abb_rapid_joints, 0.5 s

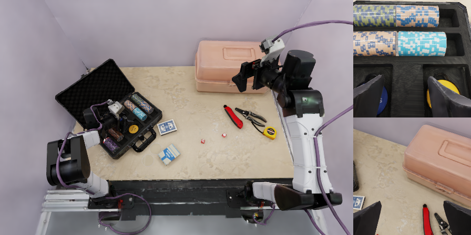R joints 0 77 99 -43 -23 -9, 374 -239 395, 84 39 -37, 42 -91 0, 90. L joints 12 94 37 22 50 29, 381 261 62, 66 -64 -39, -69 -72 2, 63. Camera -83 7 925, 47 0 -88, -1 -100 -1
T_ROB_R: MoveAbsJ [0.2,77.4,98.5,-43.5,-22.6,-9.2], vmax, fine, tool0;
T_ROB_R: g_MoveTo 90.2;
T_ROB_L: MoveAbsJ [12.1,94.4,36.9,21.7,49.6,28.8], vmax, fine, tool0;
T_ROB_L: g_MoveTo 62.9;

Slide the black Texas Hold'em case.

T_ROB_L: MoveAbsJ [12.1,94.6,36.7,21.8,49.7,28.8], vmax, fine, tool0;
T_ROB_L: g_MoveTo 22.5;
